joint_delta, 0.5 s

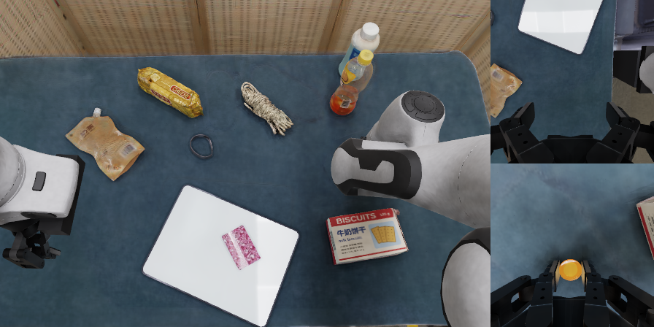R joints -13 27 4 -130 -6 157 57, 525 -321 19, 0 -1 -100, -96 26 0, 27. L joints -1 -40 -1 -153 1 112 44, 327 247 313, -3 2 -100, -100 1 3, 85. Camera 217 -29 872, 36 -1 -93, 2 -100 1

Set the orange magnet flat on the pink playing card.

R498474504493504481497473
